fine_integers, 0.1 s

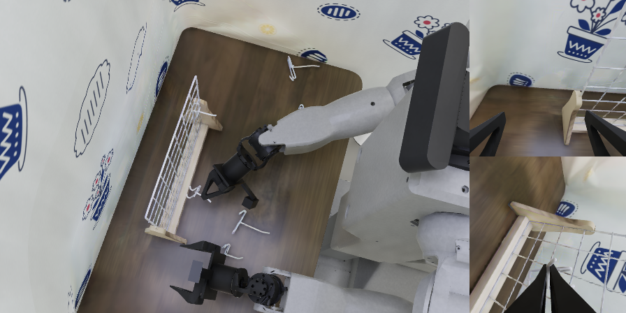R 451 68 169, 53 70 -47, 30 36 88, 4. L 445 260 278, 92 3 -38, 4 -100 2, 89. Camera 311 264 1431, 7 -24 -97, -96 -28 0
45088,6793,16905,7975,23136,13984,396,44466,25961,27791,-26053,-678,-17473,8923

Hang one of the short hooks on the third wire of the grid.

46474,11097,20428,7353,22040,16903,0,44589,25892,27994,-26045,-675,-17491,8907
